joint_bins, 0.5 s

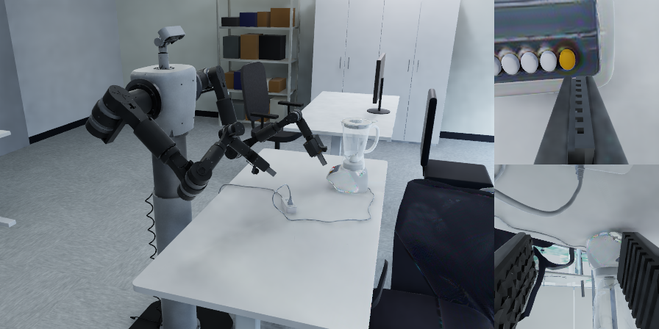R joints -41 86 22 -103 21 75 -141, 468 57 210, 55 50 -67, -67 75 1, 39. L joints -109 -97 90 -106 4 91 6, 630 455 136, 55 -5 -83, -8 -100 0, 0. Camera 989 -1677 903, -32 88 -34, 94 34 0

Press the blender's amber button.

129 128 127 128 128 128 129 127 125 128 131 156 137 104 107 0
